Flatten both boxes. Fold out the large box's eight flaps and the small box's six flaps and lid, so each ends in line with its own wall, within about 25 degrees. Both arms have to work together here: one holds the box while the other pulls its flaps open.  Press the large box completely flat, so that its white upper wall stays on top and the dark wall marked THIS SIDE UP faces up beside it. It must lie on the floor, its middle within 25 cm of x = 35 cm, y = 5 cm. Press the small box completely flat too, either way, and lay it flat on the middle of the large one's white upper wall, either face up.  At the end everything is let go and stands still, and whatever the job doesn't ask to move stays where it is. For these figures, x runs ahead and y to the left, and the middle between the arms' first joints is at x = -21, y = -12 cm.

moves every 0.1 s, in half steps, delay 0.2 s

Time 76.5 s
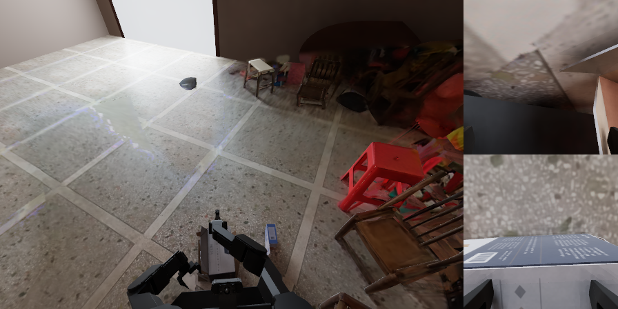C545 R471827399497595530600501506070e526756340 L439849328549572451572499570095e390763304

R506512492 L490508485
R506512492 L490508485
R505512493 L490506488
R504512492 L495504494
R508512494
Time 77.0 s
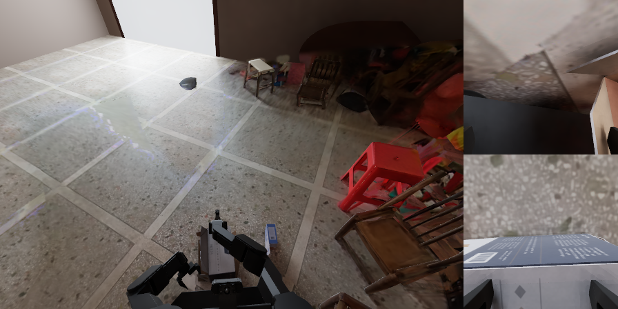C545 R471827399497595530600501506070e526756340 L438850326548573450572500569095e390763303

R506512492
R508512494
R506512492
R506512492
R506512492
R512484487497500500460 L477490517500500500476
R517456483497500503460 L456480535500500500476
R514428491504494505460 L435474553503498503488
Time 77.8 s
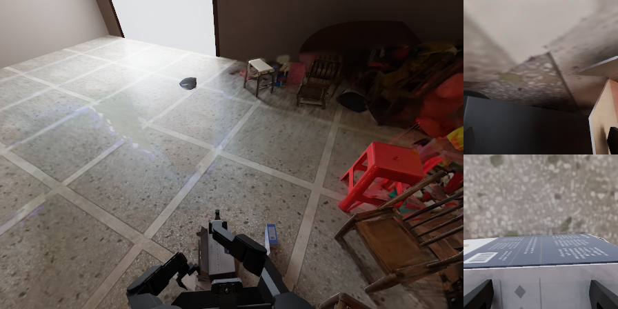C545 R472827397499596526600500505055e528757340 L437850325548572449573500568082e389762304

R506430516510496505465 L446478554505496503500
R513438515506494513481 L463466547510494502500
R531440508498494520500 L474450540513496500500e467456507
R554442512498496523500 L473436549517498499500e457446505
R557450509497498521500 L481422555524500501500
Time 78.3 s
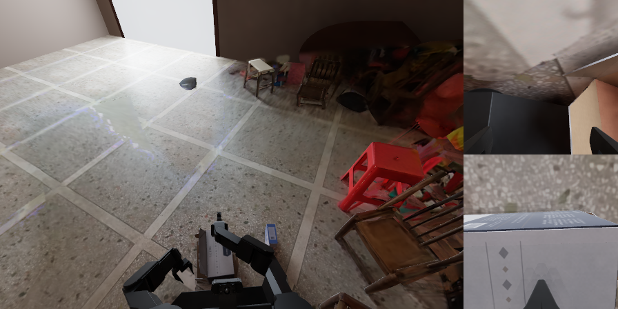C545 R476820390491598519599508508000e540759339 L428844332549573452571498570069e384757305

R543458495495494522500 L506418545526498494500
R540460495495494522500 L521412534525500489500
R531464508500498516500 L515442524518500493500
R534464513502500514500 L515442524518500493500
R534460500497496521500 L513432528522498495500
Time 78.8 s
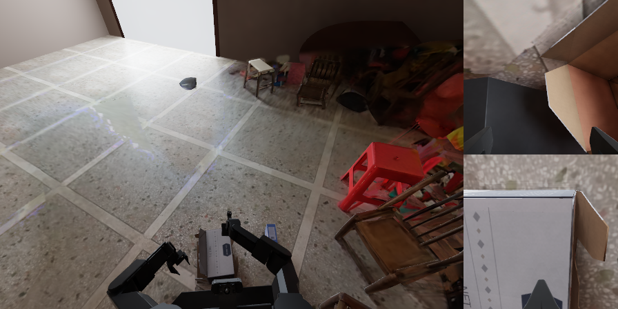C545 R488817387476597509597523509000e558760337 L425829340549580466571486570069e375748301

R552460500494498521500 L510416531526498494500
R544468512501502510500 L508444519516500494500
R536466506503500513500 L514448517516502494500e490502479
R535462489498494520500 L515438524520500496500e491504476
R560468484496496519500e579486473 L526420533528500492500
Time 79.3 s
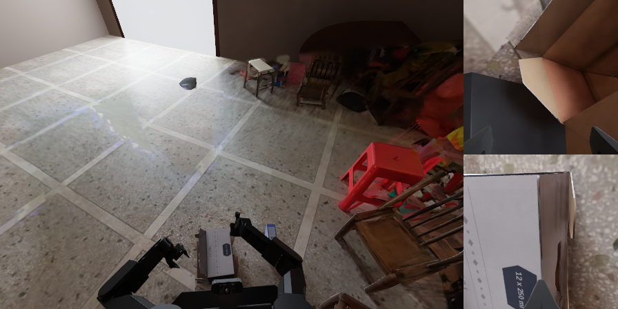C545 R494814382462593500592538509000e571762331 L425816345550584479569476568069e370744297

R562478477499500514500e576488470 L524426538527504498500
R550482466505500506500 L525438536525504502500
R526486447503498510500 L530442542527506504500
R518488443504498507500 L537442553529508504500
R524490451507500502500 L544450555529510507500
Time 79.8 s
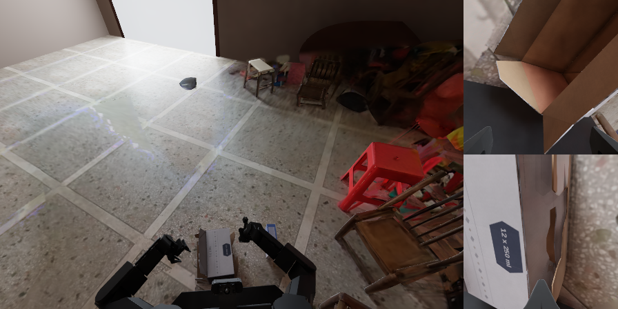C545 R505815369451587491587549508000e584763323 L429803351548587494571465561069e369744295

R520488452510498502500 L550458550526512506500
R512482477510498502500 L555464553526514509500
R508476504508500501500 L559470558529514515500
R505470525511502501500 L550476541518512509500
R505470527511500501500 L552478540518514509500
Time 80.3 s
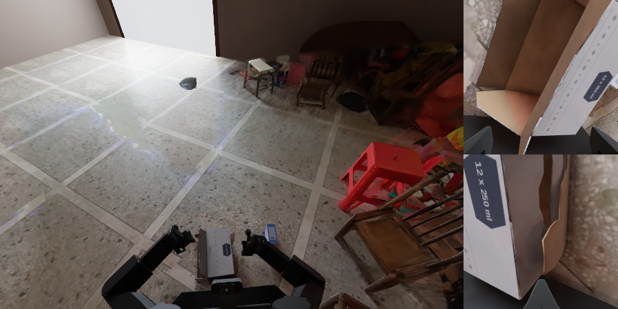C545 R508819356451586489586550507000e590766313 L437797364537592512579462547069e374744303

R506470529511500501500 L548482554524512516500
R506472529510500499500 L546480542518510509500
R507476523508500501500 L552486543516512510500
R501482517506500500500 L542496553518512519500
R501492507 L541492549513510512500
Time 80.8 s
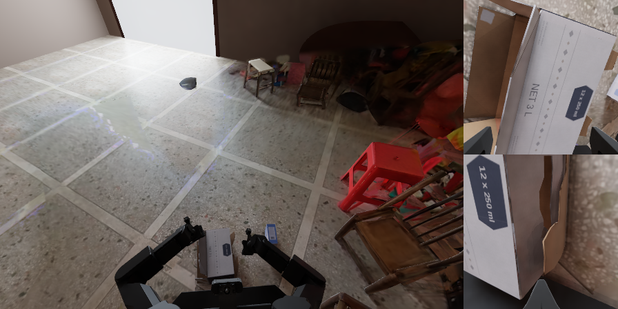C545 R509816358450586492586550508000e591766313 L448795373528593523588465533069e383744315

R500496503 L547500549512508514500
L538516554514508522500
L540516550508508519500
L546520548505508519500
L535526554507506523500
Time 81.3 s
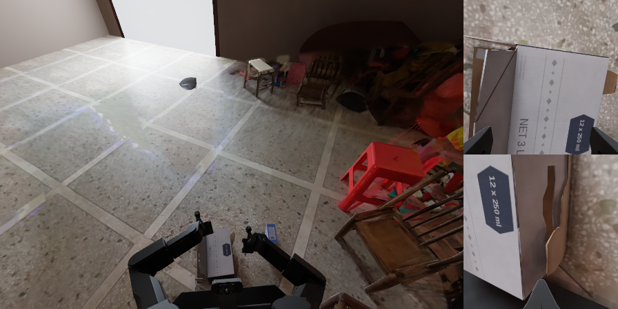C545 R509815359450586493586550509000e591765314 L459799382516594530595477521069e395742326

L538532554504508523500
L537536553504508520500
L527542553504504520500
L523546549502502521500
L512550539502500514500
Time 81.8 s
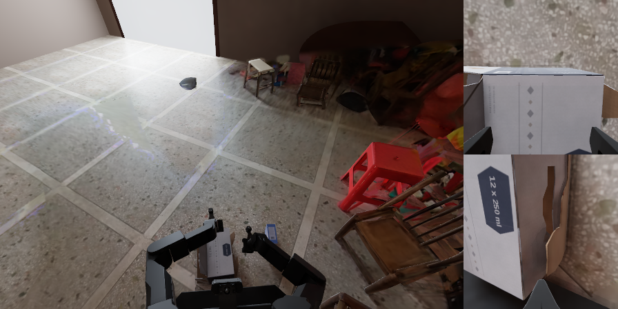C545 R509815359450587493586550509000e591765314 L469809392502595532599494512069e411742336

L503546534504498505500
L488546523503494503500
L486548512498494504500
L499536508
L508520509
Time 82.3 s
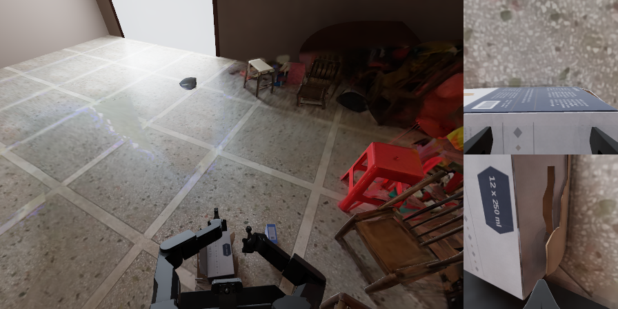C545 R509815359450587493586550509000e591765314 L470822398495594534599501511069e422745339

L502518506
L497520503
L500516503
L504512502
L507510499
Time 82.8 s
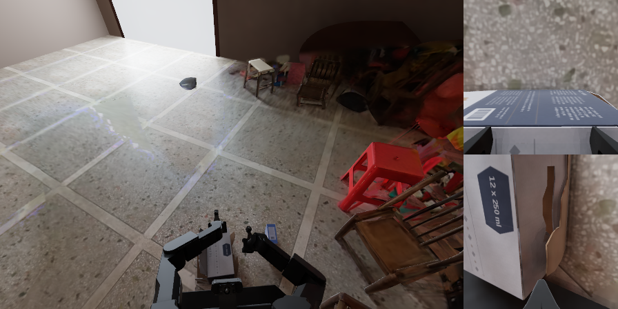C545 R509815359450587493586550509000e591765314 L470827398495594534599501511069e424747338

L506514495
L508514494
L506514492
L508514491
L506514492
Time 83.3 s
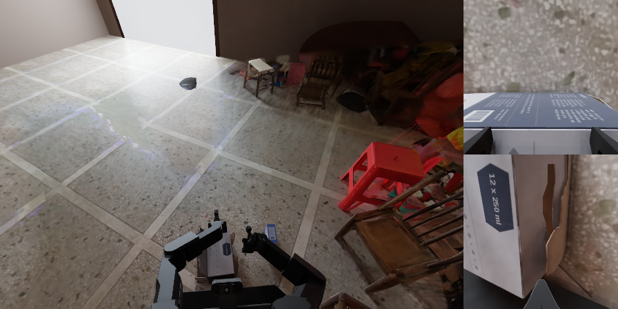C545 R509815359450587493586550509000e591765314 L470827399495593535599501512069e425748338

L506514492
L506512492
L507512489
L507514489
L507512489
L505512488
L505512488
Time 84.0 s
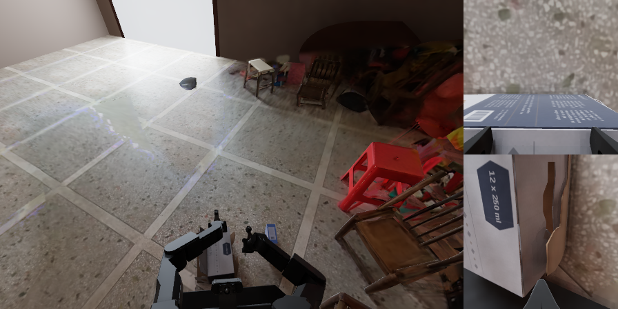C545 R509815359450587493586550509000e591766314 L470827400495593535599501512069e425748338

L505512488
L505512488
L505512488
R483518486 L505512488
R467536470 L505512488
R451546455 L505512488
R438554439495498504500 L505512488
R450556453495498504500 L505512488
R470556470493498504500 L505512488
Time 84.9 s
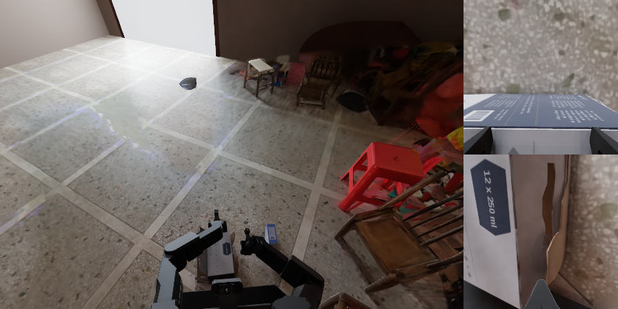C545 R504821356452587497587549510000e588768313 L470827400495593536599501512069e426748338

R484560487494500500500 L505512488
R484564487494502500500 L505512488
R482546479493500501500 L505512488
R486528478493500501500 L505512488
R511524488 L505512488
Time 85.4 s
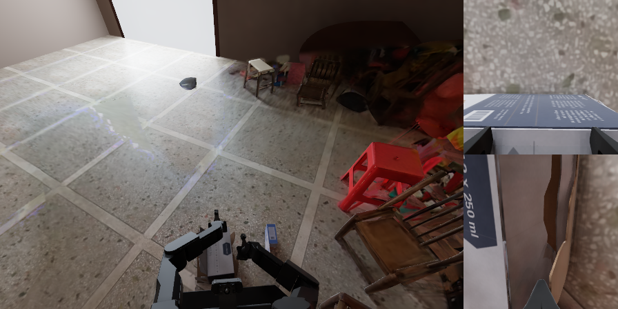C545 R501831354451587496587549510000e585772311 L470827400495593536599501512069e426748338

R536534490 L505512488
R562546492494504500500 L505512488
R580552495492506496500 L505512488
R571562498492506496500 L505512488
R556570495493506498500 L505512488
